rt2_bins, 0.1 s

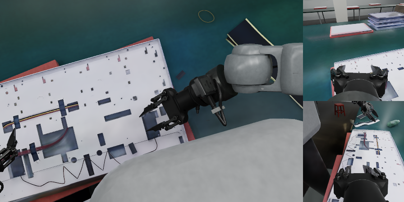R 225 -25 185, -9 74 -67, 98 17 6, 40. L 303 334 214, 80 -22 -56, -27 -96 0, 89. Camera 110 -7 1065, 18 -5 -98, -28 -96 0

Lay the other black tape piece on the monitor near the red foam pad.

0 137 121 122 126 129 130 138 128 128 128 128 128 128 0
